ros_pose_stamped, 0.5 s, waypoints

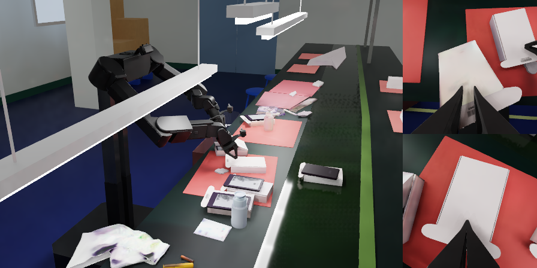R 545 42 61, 41 29 -87, 55 -83 -1, 0. L 423 219 125, 48 1 -88, 5 -100 1, 20. Camera 1007 -1658 821, -33 88 -34, 94 35 0
right_pose: {position: {x: 0.5451, y: 0.0422, z: 0.0611}, orientation: {x: -0.925, y: -0.278, z: -0.247, w: 0.080}}
right_gripper: {position: 0.0000}
left_pose: {position: {x: 0.4227, y: 0.2190, z: 0.1253}, orientation: {x: 0.968, y: 0.026, z: 0.250, w: 0.000}}
left_gripper: {position: 0.0196}

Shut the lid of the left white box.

right_pose: {position: {x: 0.5451, y: 0.0422, z: 0.0611}, orientation: {x: -0.924, y: -0.281, z: -0.247, w: 0.077}}
left_pose: {position: {x: 0.4070, y: 0.2084, z: 0.0616}, orientation: {x: 0.970, y: 0.027, z: 0.242, w: -0.002}}
left_gripper: {position: 0.0194}
